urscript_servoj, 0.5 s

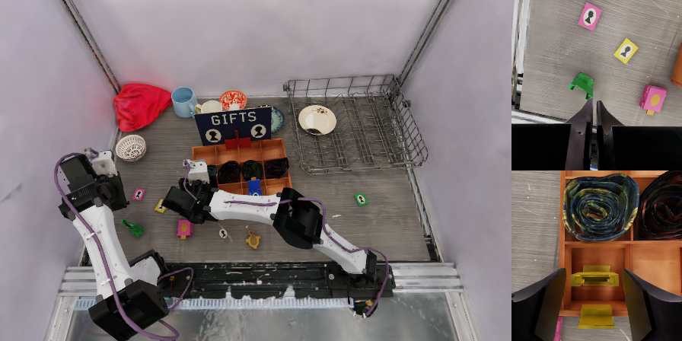R joints 72 137 114 -39 49 54, 262 183 84, 81 8 -59, 10 -100 -1, 58. L joints 30 53 55 -59 9 15, 188 396 192, 54 14 -83, 25 -97 0, 0. Camera -167 -5 978, 50 1 -87, -1 -100 -2
servoj([1.2608, 2.3879, 1.9973, -0.6812, 0.8495, 0.9417]) # right
rq_move(79) # right
servoj([0.5301, 0.9253, 0.9624, -1.0237, 0.1626, 0.2569]) # left
rq_move(255) # left

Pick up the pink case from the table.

servoj([1.2597, 2.3463, 2.0586, -0.7899, 0.8491, 0.9425]) # right
rq_move(78) # right
servoj([0.1999, 0.9984, 0.8773, -0.9823, 0.0571, 0.0354]) # left
